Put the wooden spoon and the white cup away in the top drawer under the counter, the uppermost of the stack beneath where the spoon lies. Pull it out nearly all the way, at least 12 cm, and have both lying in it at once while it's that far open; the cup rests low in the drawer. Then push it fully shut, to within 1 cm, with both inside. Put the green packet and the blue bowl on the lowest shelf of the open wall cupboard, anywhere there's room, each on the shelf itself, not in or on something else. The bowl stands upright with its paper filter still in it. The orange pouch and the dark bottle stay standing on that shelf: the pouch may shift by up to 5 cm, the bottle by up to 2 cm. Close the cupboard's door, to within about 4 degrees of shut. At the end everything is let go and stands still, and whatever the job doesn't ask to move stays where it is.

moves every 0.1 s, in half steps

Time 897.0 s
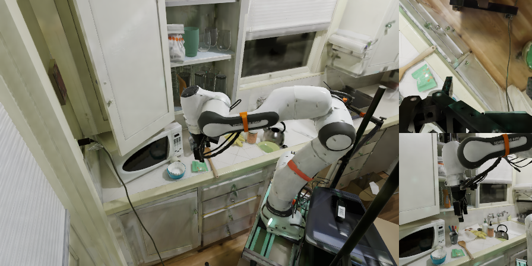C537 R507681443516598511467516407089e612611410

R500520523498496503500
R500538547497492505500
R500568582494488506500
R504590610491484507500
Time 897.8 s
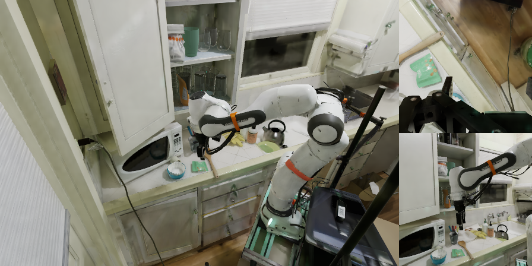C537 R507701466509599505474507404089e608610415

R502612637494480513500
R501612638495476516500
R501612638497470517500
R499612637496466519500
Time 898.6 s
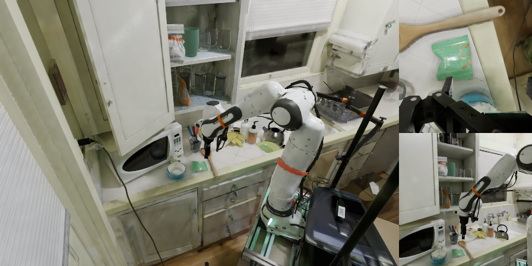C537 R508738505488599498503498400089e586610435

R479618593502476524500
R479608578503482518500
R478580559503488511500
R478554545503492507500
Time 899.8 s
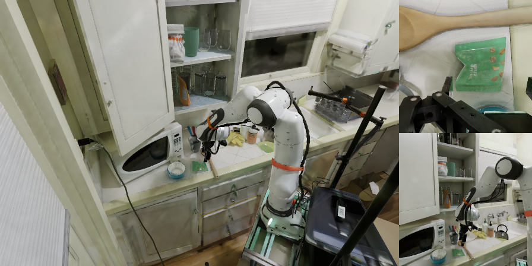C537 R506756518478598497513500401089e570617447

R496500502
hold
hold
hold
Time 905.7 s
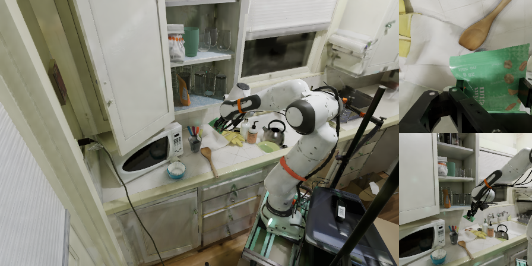C537 R530706538471591530431502428064e602609422

R572344551506582513490
R555342564507576511490
R516346586505562508490
R484354605504552505490
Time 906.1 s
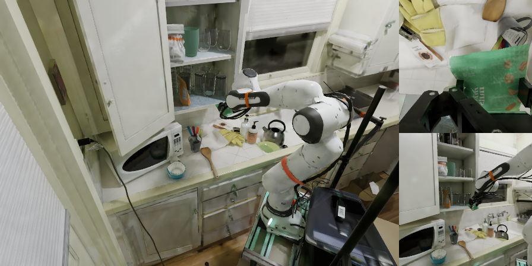C537 R537682546476586545410498456064e604609413

R456394628502540501490
R442434647501532498490
R439488659499526495490
R439526667495522492490
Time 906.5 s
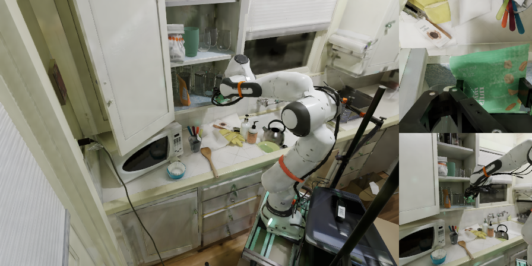C537 R531669559480584551406497467064e598608421

R449546651495518492490
R457550633495516492490
R469550602496512495490
R478548580498510496490
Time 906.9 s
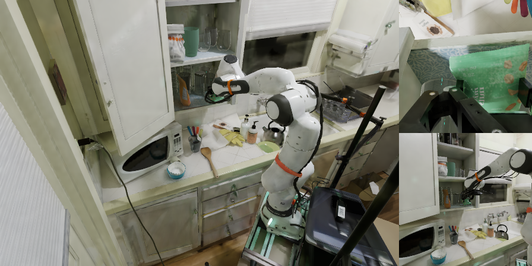C537 R525677577485585550404499473064e588611439

R485544559499506497490
R491540546499506497490
R494526536501506498490
R496516530
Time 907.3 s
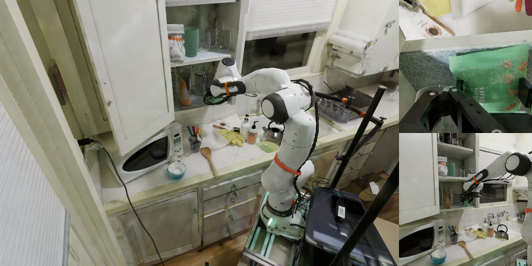C537 R524682581485586549404498473064e586612444

R496506526
R497504524
R498504522
R498506522
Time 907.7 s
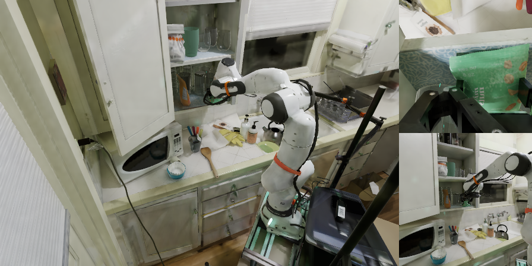C537 R524682582486586550403499474064e586612444

R498506520
R498506515
R497504510
R500504504
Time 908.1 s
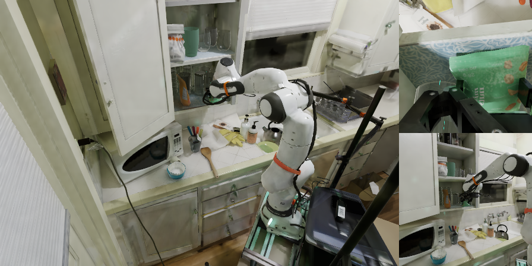C537 R523682584487585550403499476064e585613446

R500504500
R502504497
R503504495
R503504495
R503504495
R503504495
R503504495
R503504495
R503504495
R503504495498500499525
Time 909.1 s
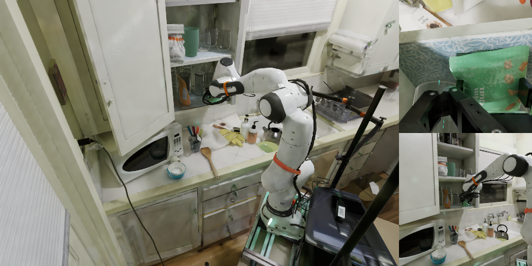C537 R523682584487585551403499476064e584613447

R503504495498500499525
R503504495498500499525
R499498497500498500518
R498492499502498501509
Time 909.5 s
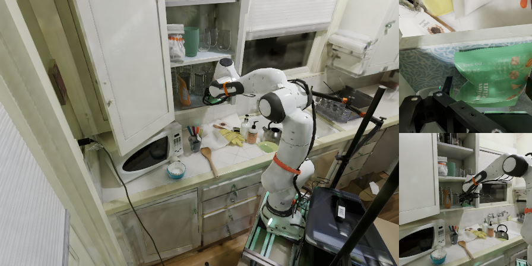C537 R524684584488586549403500476088e584613447

R498490499
R498490499
R498490499
R498490499
R498492499
R498496499
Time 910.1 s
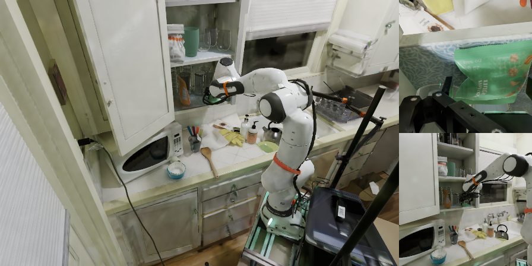C537 R524683584487586550403500476089e585613446

hold
R503474483501502498500
R507446465501504498500
R511426427500512496500
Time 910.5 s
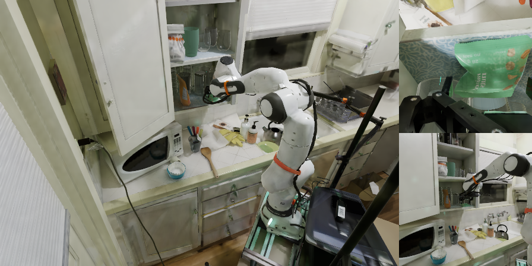C537 R524679583487585551403500475089e586612444

R516416393500520493500
R514432349496528491500
R509450319493534489500
R493488307491540495472
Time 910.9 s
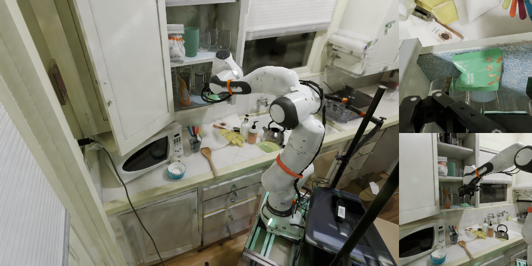C537 R524668564497586550401504486087e590609431

R479518305493544503472
R460558322496540507475
R451584337499534509485
R440608359498526508494
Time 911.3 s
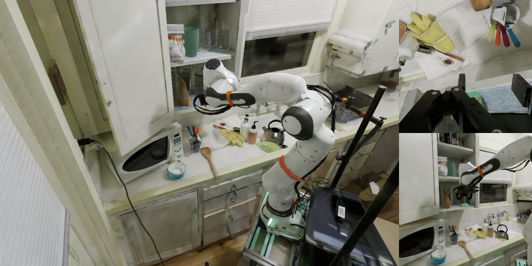C537 R515674537502588548400501503060e594609418

R434618374497520505500
R425622387497518505500
R418624397497516505500
R411624400498516508500
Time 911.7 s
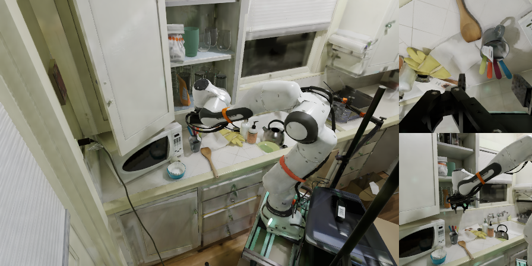C537 R504692518505589545400500510060e593609416

R404628403498516508500
R402632406498516508500
R401634408499516509500
R406642415503518514500
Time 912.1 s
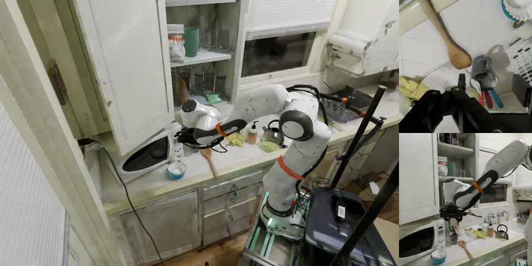C537 R492711503505589544401498516060e586609421

R409652422508518519500
R422662432512520523500
R429672439514520527500
R441658451511520525500
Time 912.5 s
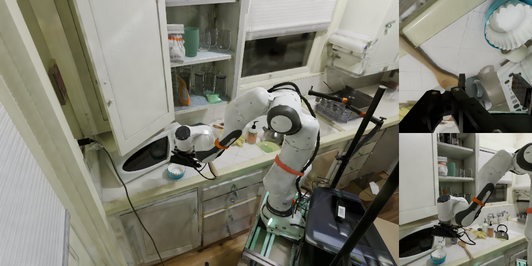C537 R482733493501586552403487523060e577611431

R449642457507518523500
R458606470501514517500
R460572481500512512500
R464538494499508509500
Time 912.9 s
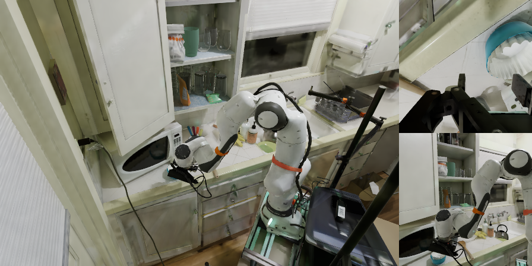C537 R479749487498585553406481527060e568615440

R468518502500506507500
R475506506501506505500
R481504505501506505500
R482504503501504505500
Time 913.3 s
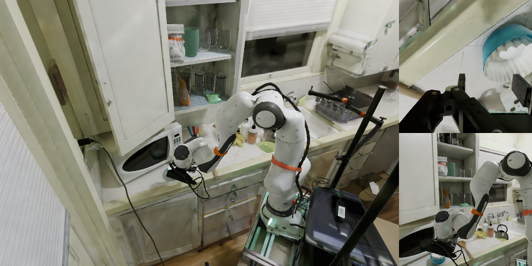C537 R478749487498585553406480528060e567616441

R484504504
R485506502
R490506501
R495504501
